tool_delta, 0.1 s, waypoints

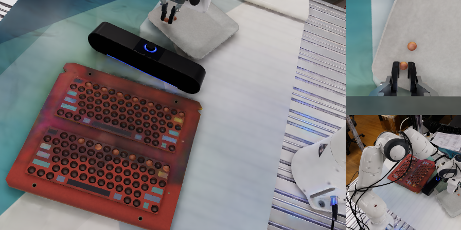R 108 701 702, -1 100 0, 94 1 -34, 14. Camera 733, 15 87 48, 98 -18 0

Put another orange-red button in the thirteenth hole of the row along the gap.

R474500442499499500496
